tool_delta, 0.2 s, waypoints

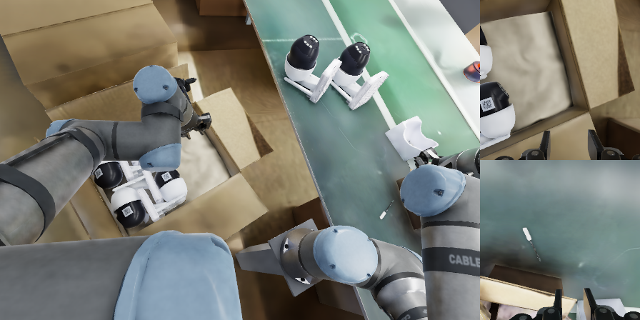R 592 506 199, 28 94 19, -43 -5 90, 24. L 4 692 365, 27 94 19, 91 -32 28, 39. Camera 736, 19 91 38, 98 -21 0

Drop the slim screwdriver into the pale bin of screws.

R534417543498493480501 L480386526513476482499
